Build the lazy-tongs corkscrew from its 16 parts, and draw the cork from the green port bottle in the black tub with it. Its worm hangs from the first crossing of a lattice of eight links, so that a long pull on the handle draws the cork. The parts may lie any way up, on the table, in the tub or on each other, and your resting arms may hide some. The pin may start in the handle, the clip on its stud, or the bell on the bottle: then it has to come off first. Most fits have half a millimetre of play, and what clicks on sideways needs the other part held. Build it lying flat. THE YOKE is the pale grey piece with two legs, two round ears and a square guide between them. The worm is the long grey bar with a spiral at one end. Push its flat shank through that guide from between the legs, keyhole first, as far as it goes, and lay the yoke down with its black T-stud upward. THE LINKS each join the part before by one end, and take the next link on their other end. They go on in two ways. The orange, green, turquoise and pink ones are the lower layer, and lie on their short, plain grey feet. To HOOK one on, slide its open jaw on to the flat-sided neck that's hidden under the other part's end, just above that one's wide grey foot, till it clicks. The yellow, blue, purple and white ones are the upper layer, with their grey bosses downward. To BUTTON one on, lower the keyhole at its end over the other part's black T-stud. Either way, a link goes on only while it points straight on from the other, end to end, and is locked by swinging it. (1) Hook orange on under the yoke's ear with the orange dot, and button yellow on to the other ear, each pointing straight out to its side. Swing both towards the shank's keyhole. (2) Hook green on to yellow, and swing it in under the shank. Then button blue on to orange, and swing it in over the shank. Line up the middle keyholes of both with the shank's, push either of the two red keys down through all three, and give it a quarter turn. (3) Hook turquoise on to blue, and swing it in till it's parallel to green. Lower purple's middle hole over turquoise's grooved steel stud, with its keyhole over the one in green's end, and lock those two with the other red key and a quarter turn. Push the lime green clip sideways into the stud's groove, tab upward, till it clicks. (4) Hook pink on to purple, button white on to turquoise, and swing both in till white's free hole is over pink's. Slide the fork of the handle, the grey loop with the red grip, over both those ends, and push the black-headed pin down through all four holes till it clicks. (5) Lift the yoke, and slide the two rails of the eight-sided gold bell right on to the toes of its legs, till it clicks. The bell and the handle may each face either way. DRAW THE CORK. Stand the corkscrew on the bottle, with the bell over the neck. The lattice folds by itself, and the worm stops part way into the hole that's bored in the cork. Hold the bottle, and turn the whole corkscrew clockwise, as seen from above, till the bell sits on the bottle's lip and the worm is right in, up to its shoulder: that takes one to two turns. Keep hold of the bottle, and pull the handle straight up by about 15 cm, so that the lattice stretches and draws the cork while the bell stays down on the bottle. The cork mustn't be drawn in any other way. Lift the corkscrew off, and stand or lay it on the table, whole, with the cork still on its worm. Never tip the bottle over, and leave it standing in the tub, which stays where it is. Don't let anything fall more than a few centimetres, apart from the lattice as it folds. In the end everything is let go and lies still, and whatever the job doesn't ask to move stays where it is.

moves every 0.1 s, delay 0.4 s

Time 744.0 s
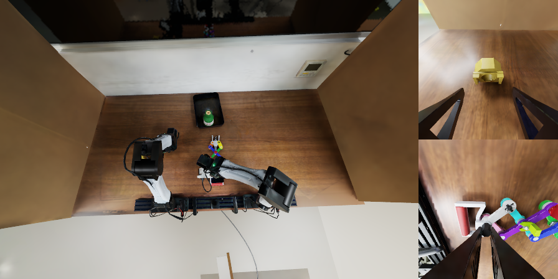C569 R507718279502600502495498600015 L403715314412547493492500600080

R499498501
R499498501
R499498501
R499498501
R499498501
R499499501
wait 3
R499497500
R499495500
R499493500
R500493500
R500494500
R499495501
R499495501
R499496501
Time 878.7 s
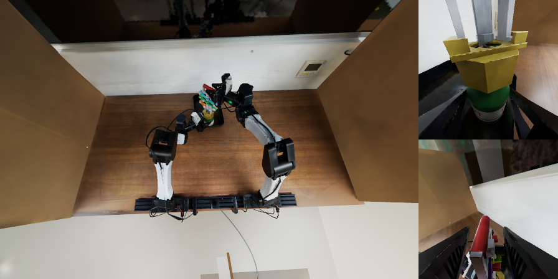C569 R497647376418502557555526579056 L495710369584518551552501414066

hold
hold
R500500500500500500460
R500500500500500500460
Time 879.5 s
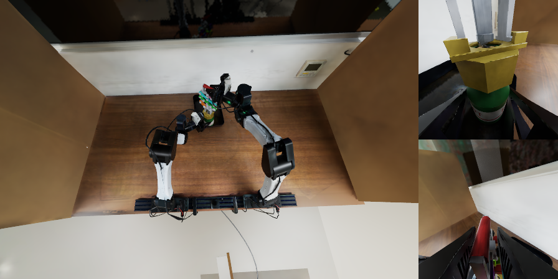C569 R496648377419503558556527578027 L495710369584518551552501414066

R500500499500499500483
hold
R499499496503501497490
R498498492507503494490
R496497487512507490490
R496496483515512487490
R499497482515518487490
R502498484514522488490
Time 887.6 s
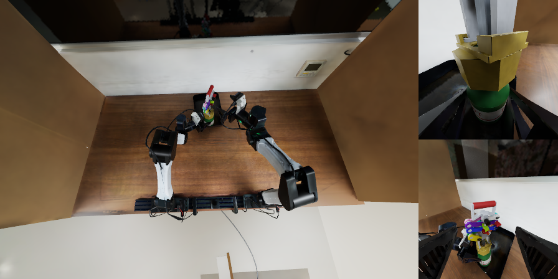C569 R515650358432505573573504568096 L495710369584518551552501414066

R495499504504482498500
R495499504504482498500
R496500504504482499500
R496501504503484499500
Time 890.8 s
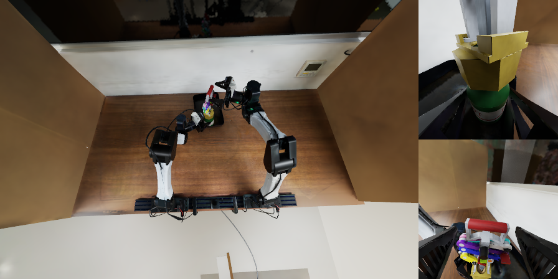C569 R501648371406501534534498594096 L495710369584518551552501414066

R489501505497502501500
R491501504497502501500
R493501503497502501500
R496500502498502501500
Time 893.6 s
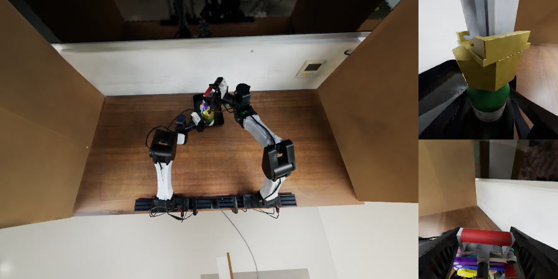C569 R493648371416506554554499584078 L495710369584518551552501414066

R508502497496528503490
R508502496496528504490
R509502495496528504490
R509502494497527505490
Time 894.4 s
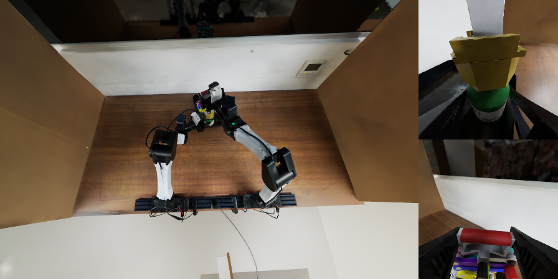C569 R493648373454507589589496546078 L495710369584518551552501414066

R507503498498527505490
R507504498498527505490
R506504497499527505490
R507504497500527505490
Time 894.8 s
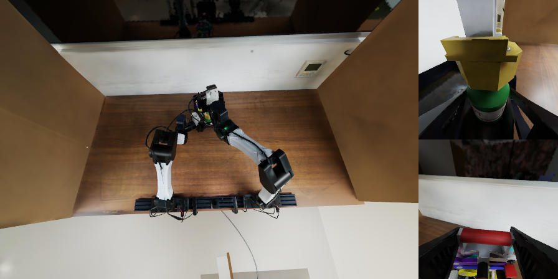C569 R494648372479508597598497522078 L495710369584518551552501414066

R506504496500527505490
R505504495500526505490
R505503494501523506490
R505503494502520506490
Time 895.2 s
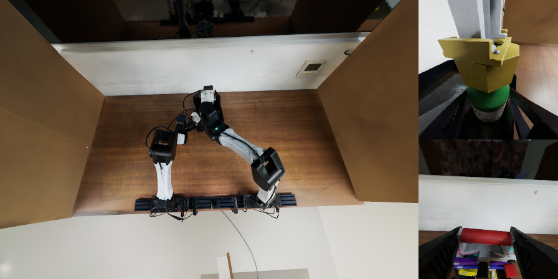C569 R495648372505508600600497495078 L495710369584518551552501414066

R504503494502514505490
R502503495502508505490
R501503496502504504490
R499503497502502504490
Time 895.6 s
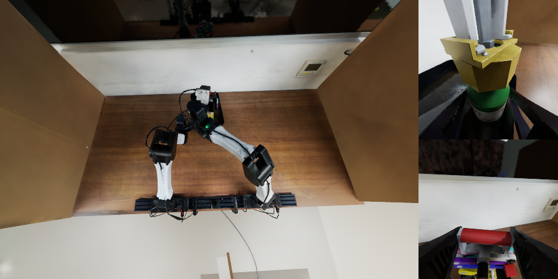C569 R496649372529509595596496471078 L495710369584518551552501414066

R498503497501501503519
R498503497501501503519
R497502498501500502517
hold
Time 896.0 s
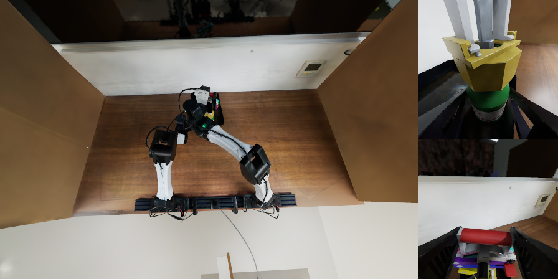C569 R497649372537509593593498463078 L495710369584518551552501414066

R504497500
R504497500
R500495488
R495494476500499500500
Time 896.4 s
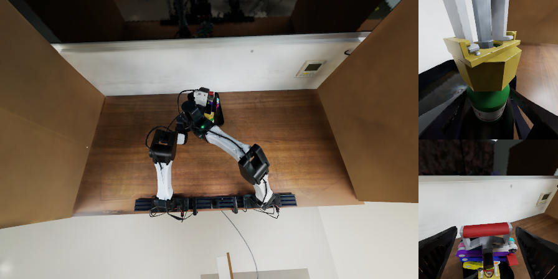C569 R495650371536509593593500463096 L495710369584518551552501414066

R491492463500496500500
R491487454501494501500
R496479458503494502500
R508479471505490503500
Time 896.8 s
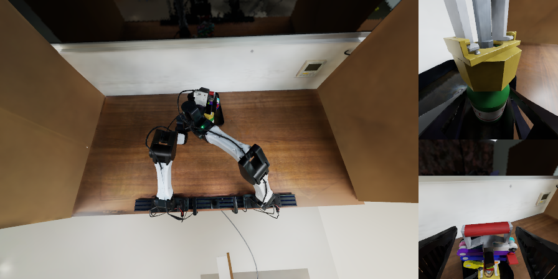C569 R495651370537509593593500463096 L495710369584518551552501414066

R516486483505485501500
R517494489503479496500
R513496493502475493500
R511496495501473493500
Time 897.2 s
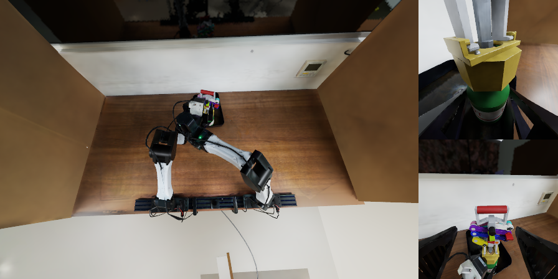C569 R490650358530508595595502470096 L495710369584518551552501414066

R508494495502471494500
R507492494502469496500
R506493493502469496500
R505493493503468497500
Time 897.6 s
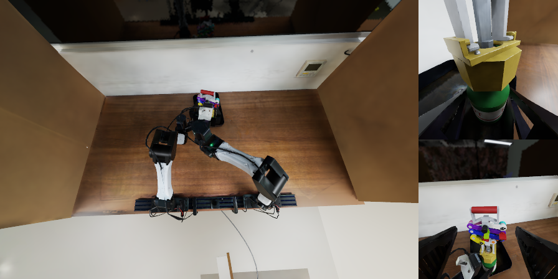C569 R496650354515504599599505485096 L495710369584518551552501414066

R504494492503468497500
R503495492503467497500
R502495491503467497500
R502495491503466497500
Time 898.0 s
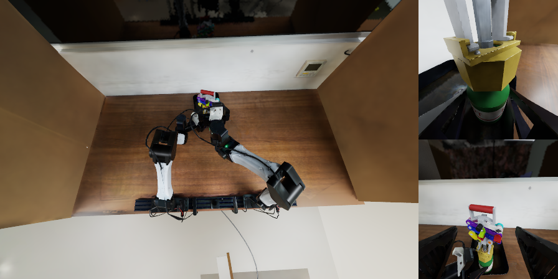C569 R502650354491504599600503509096 L495710369584518551552501414066

R501496490503466497500
R501497491503466497500
R500497490504466497500
R499498492504466497500
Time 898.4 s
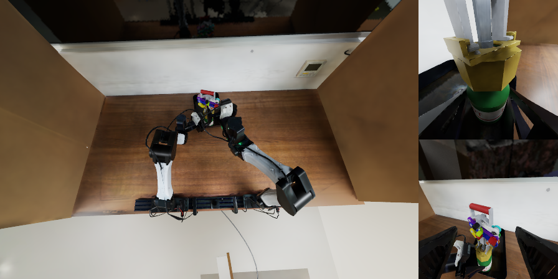C569 R507650356466504594594503534096 L495710369584518551552501414066

R497499495504465497500
R496497498504465497500
R496493498505467498500
R495491493505474498500
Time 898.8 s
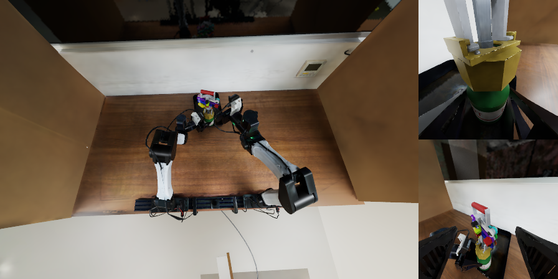C569 R512650357443504582582504557096 L495710369584518551552501414066

R495494492504477498500
R497495494504479498500
R501495498504481498500
R502497498503483498500
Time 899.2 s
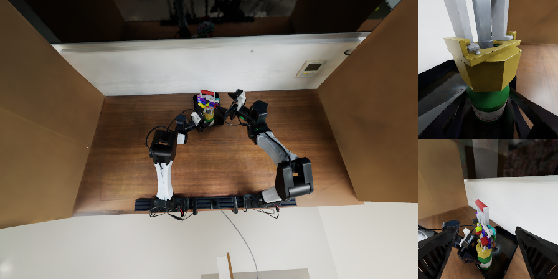C569 R514651361423504564564504576096 L495710369584518551552501414066

R502496498503483498500
R502496498504483498500
R503496497504485499500
R502497495504489499500
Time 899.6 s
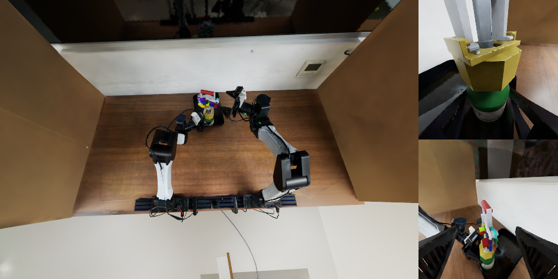C569 R513651362414504550551504586096 L495710369584518551552501414066

R501496494504493499500
R501496495504495499500
R502496496503496499500
R502496497503497499500
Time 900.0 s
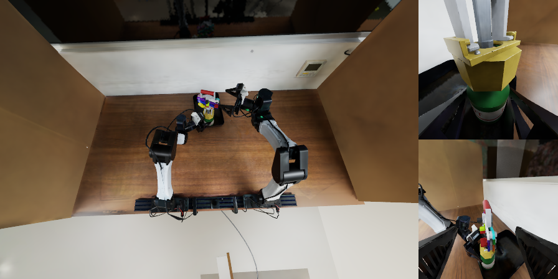C569 R514651363408504540540503592096 L495710369584518551552501414066

R502496498503498499500
R502498499
hold
hold
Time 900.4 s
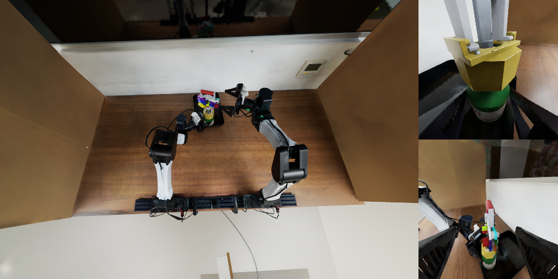C569 R514651362407504536536502593096 L495710369584518551552501414066

hold
hold
R489499505498498501460
R479497510496496501460
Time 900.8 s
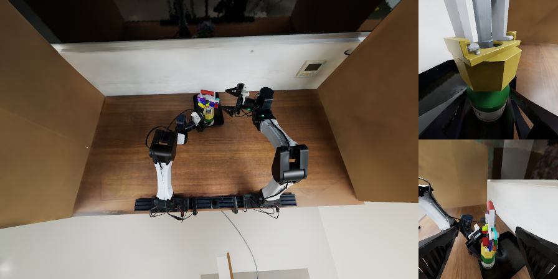C569 R514650362406503535535500594096 L495710369584518551552501414066

R469499514495495502480
R463501512494494502500
R464502510493495502500
R475502508494498502500
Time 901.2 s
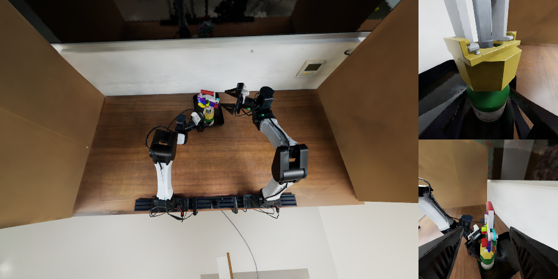C569 R514649363406503534534499594066 L495710369584518551552501414066

R480501506496500501500
R481502506496501501500
R481502506496501501500
R482503506496501501500
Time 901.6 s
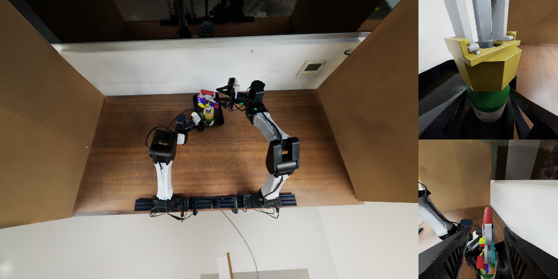C569 R504649367404503528528502596056 L495710369584518551552501414066

R485504506496502501500
R488504505496502500500
R488504504496502500500
R487503504497502501500
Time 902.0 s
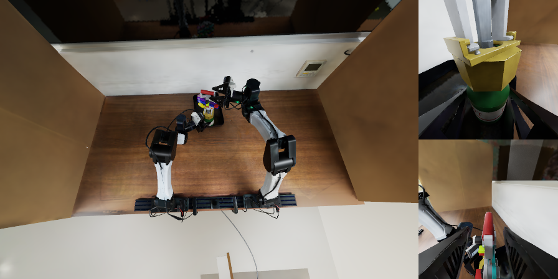C569 R500648368403503526526503597056 L495710369584518551552501414066

R485503504498502501500
R488504504497502501500
R491503504
R494501503
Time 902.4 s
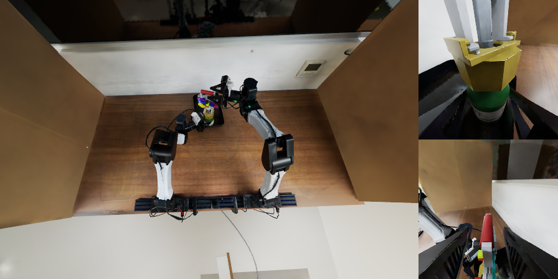C569 R497648369403503526526504596056 L495710369584518551552501414066

R494501503
R494501502
R494501502
R495501502
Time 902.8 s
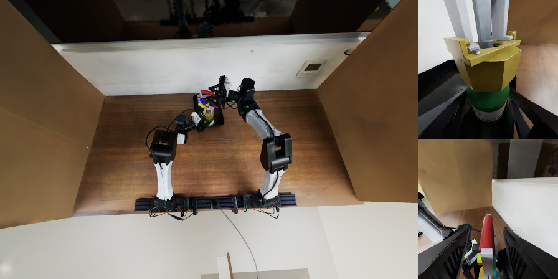C569 R495649370404503526526505596056 L495710369584518551552501414066

R497501501
hold
hold
R500500500501500500460
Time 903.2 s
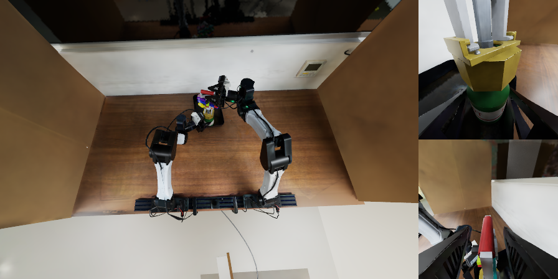C569 R494649370404503527527506596056 L495710369584518551552501414066

R500500500501500500460
R500501500500500499466
R500501500500500499482
R500501500500500500483
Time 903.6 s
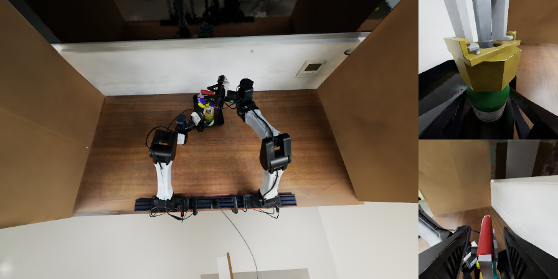C569 R494650371404503528528507596045 L495710369584518551552501414066

R500500499500499500483
R499500498502504499483
R499498497504508498490
R500499496505516498490
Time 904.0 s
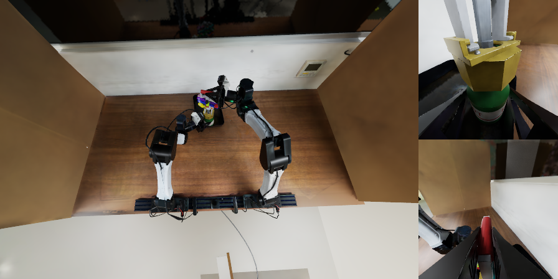C569 R494649371404503528528507596019 L495710369584518551552501414066

R502500495505522498490
R504500497503526499490
R506501500502528499490
R508500503501529499490
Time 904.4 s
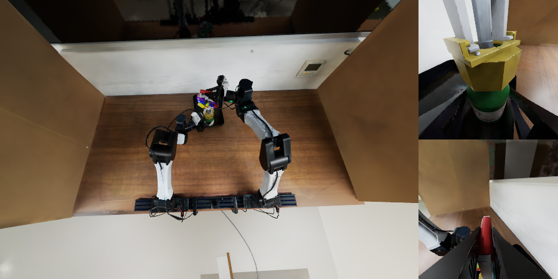C569 R493649371405503531532505595019 L495710369584518551552501414066

R511500504500530500490
R511501504500531500490
R512501503499531500490
R513501503499531500490
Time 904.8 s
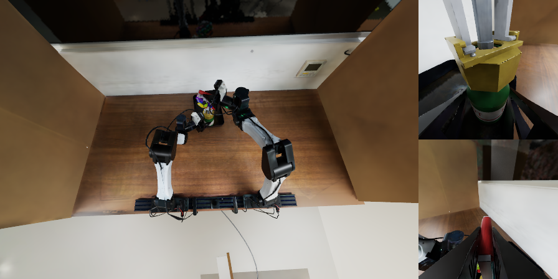C569 R491649369414502552552501586019 L495710369584518551552501414066

R514501502499531501490
R515502501499531501490
R515502500499532502490
R516502499498532502490
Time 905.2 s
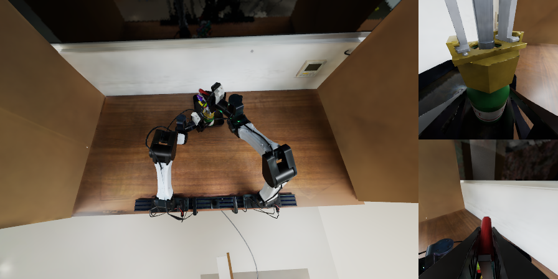C569 R491649370431503573573500569018 L495710369584518551552501414066

R517502499498531502490
R518502500498531502490
R518502502499531502490
R516502504499532502490
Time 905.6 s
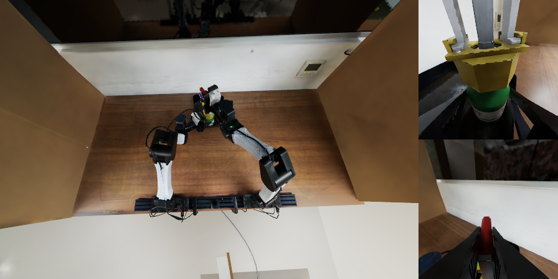C569 R491649371454503589589499546018 L495710369584518551552501414066

R515502503499531502490
R515502501499531502490
R515502500499531503490
R515503500499531503490
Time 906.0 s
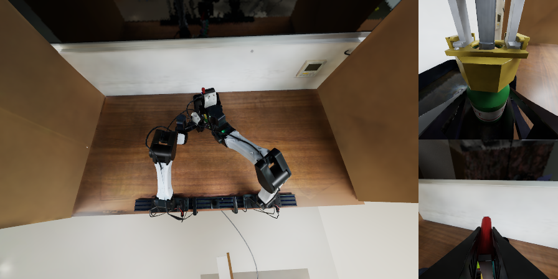C569 R492649370480503598598499520018 L495710369584518551552501414066

R514503498499531502490
R513503497500527502490
R512503496500524502490
R511503496500516501490
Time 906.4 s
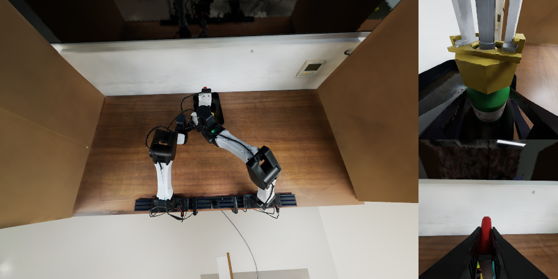C569 R493649372509503600600500491018 L495710369584518551552501414066

R509503497500510501490
R507503497500505501490
R504503499500503501490
R503503499500503501540
